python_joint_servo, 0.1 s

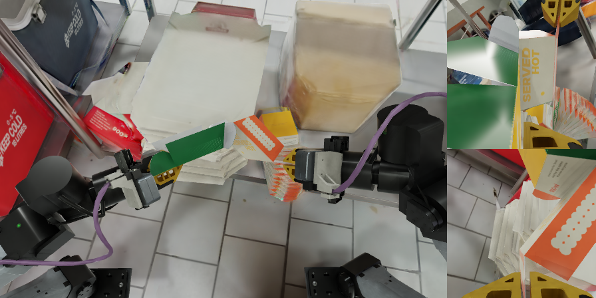R joints 26 57 80 -59 -38 -57, 175 -131 377, 30 83 -46, 87 -5 49, 1. L joints -46 48 51 -6 21 35, 178 65 378, 40 -92 -6, -78 -30 -55, 2. Camera -34 -18 875, 43 0 -90, -1 -100 0
right.servo_j([0.458, 0.995, 1.404, -1.029, -0.658, -1.003])
right.gripper.move(0.001)
left.servo_j([-0.797, 0.845, 0.892, -0.111, 0.365, 0.603])
left.gripper.move(0.002)

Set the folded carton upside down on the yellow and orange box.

right.servo_j([0.546, 1.017, 1.471, -1.091, -0.550, -0.782])
right.gripper.move(0.000)
left.servo_j([-0.871, 0.887, 0.850, 0.013, 0.240, 0.521])
left.gripper.move(0.000)
